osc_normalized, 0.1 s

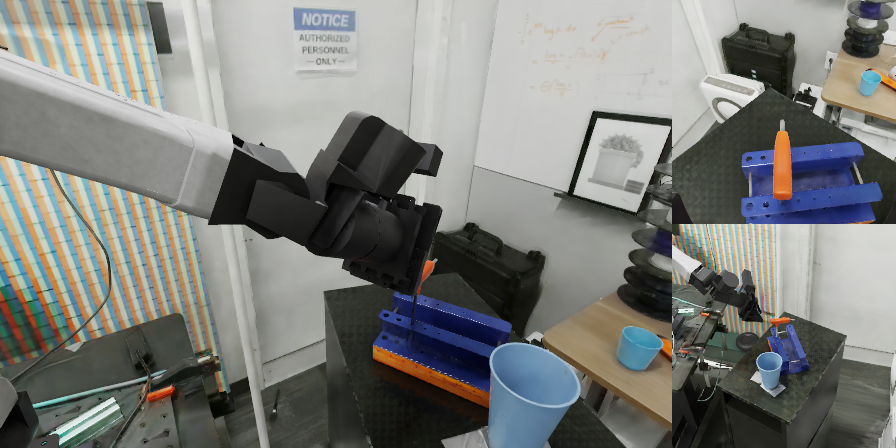R 453 -15 203, 79 36 -49, 41 -91 0, 46. Camera 205 -315 458, 42 80 -42, 88 -47 -2

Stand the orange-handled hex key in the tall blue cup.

[-0.003, 0.001, -0.001, 0.000, 0.000, 0.000, -0.24]
